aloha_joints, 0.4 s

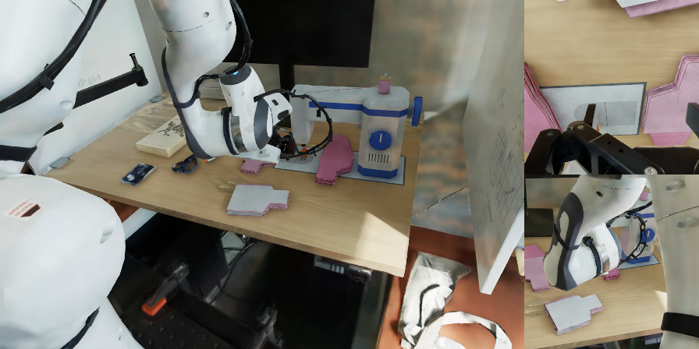R joints 15 43 -5 -119 -14 190 16, 650 147 69, 44 8 -90, -17 98 1, 88. Camera -14 -303 610, 64 48 -60, 53 -84 -11
[0.266, 0.745, -0.086, -2.083, -0.246, 3.314, 0.278, 1.00]

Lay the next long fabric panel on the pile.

[0.004, 0.698, 0.071, -2.086, -0.325, 3.173, 0.151, 1.00]
